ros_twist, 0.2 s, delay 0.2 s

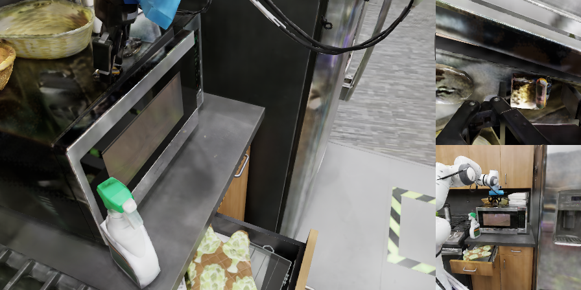R 755 242 332, 19 18 -96, -68 73 0, 65. Camera 187 468 694, 54 -47 -70, -66 -75 0

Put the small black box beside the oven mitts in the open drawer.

twist: {linear: {x: -0.001, y: 0.002, z: -0.004}, angular: {x: 0.00, y: 0.00, z: -0.02}}
gripper: {position: 0.025}
